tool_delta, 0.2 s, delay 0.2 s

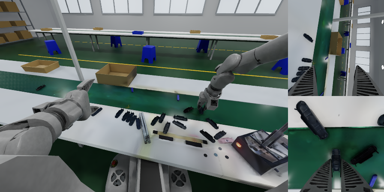R 404 553 608, 9 94 33, -97 1 23, 26. L -223 299 424, 0 33 94, -3 -94 33, 119. Base. Camera 577, 0 59 81, 100 0 0

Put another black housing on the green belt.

R505500484499501500514 L500500500 B500500500
